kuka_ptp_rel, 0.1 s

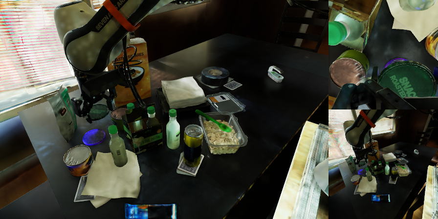R joints 10 45 9 -85 -10 131 27, 687 216 147, 1 0 -100, 5 100 0, 81. Camera 178 490 560, 51 -62 -60, -79 -61 -4

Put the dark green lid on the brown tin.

PTP_REL {A1 1.24, A2 1.95, A3 0.69, A4 1.65, A5 -1.02, A6 -0.05, A7 -1.97}
GRIP(41.0)
